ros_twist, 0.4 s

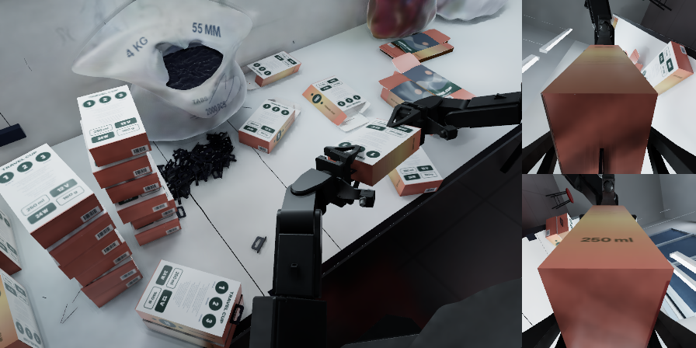R 407 -209 255, -3 100 6, 32 -4 95, 55. L 385 -65 267, 12 -99 -9, -32 5 -94, 75. Camera 77 399 832, 54 -37 -75, -58 -82 -1

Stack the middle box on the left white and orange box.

right_twist: {linear: {x: 0.000, y: 0.000, z: 0.000}, angular: {x: 0.00, y: 0.00, z: 0.00}}
right_gripper: {position: 0.050}
left_twist: {linear: {x: 0.002, y: 0.000, z: 0.002}, angular: {x: 0.00, y: -0.02, z: 0.00}}
left_gripper: {position: 0.064}
